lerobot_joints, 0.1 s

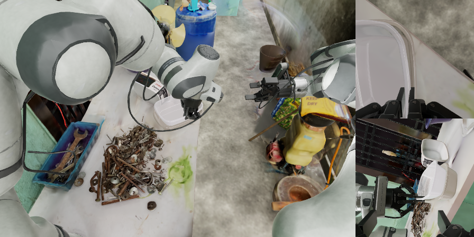R joints -21 53 0 -81 66 74 -67, 618 -265 175, -10 99 -11, 31 -7 -95, 88. L joints -38 26 3 -115 19 143 5, 534 -20 93, 18 13 -97, -81 -54 -22, 10. Camera -78 -21 739, 68 4 -74, 8 -100 1
{"right_j1.pos": -21.0, "right_j2.pos": 52.8, "right_j3.pos": -0.1, "right_j4.pos": -81.1, "right_j5.pos": 66.0, "right_j6.pos": 74.5, "right_j7.pos": -67.2, "right_grip.pos": 100, "left_j1.pos": -37.8, "left_j2.pos": 25.7, "left_j3.pos": 3.4, "left_j4.pos": -114.9, "left_j5.pos": 19.2, "left_j6.pos": 143.2, "left_j7.pos": 5.1, "left_grip.pos": 11}

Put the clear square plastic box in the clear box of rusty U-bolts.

{"right_j1.pos": -21.0, "right_j2.pos": 52.8, "right_j3.pos": -0.1, "right_j4.pos": -81.1, "right_j5.pos": 66.0, "right_j6.pos": 74.5, "right_j7.pos": -67.2, "right_grip.pos": 100, "left_j1.pos": -38.0, "left_j2.pos": 26.5, "left_j3.pos": 3.7, "left_j4.pos": -114.7, "left_j5.pos": 19.5, "left_j6.pos": 144.0, "left_j7.pos": 4.6, "left_grip.pos": 0}
